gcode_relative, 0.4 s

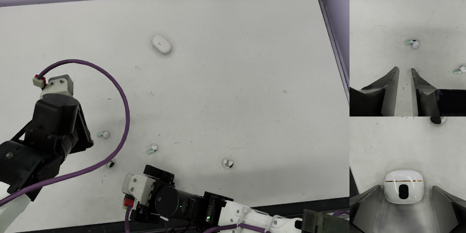R 151 68 25, 31 76 -57, 93 -38 0, 70. L 301 189 134, 56 2 -83, 11 -99 5, 16. Camera 135 -11 771, 27 -3 -96, -11 -99 0

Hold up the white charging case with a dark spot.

T1 G91 G1 X0.9 Y-0.2 Z0.1 A0.0 B0.0 C0.0 S70.2
T2 G91 G1 X0.0 Y0.0 Z0.0 A0.0 B0.0 C0.0 S15.8
